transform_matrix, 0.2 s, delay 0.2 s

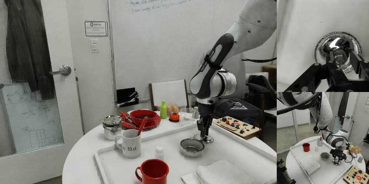R 642 -138 34, -3 0 -100, -26 96 1, 33. Camera 131 516 476, 83 -48 -28, -50 -86 -3
matrix: -0.965 -0.262 -0.026 0.642 -0.262 0.965 0.004 -0.138 0.024 0.011 -1.000 0.034; gripper: 0.033

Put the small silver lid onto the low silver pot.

matrix: -0.967 -0.254 -0.001 0.646 -0.254 0.967 0.000 -0.140 0.001 0.000 -1.000 0.030
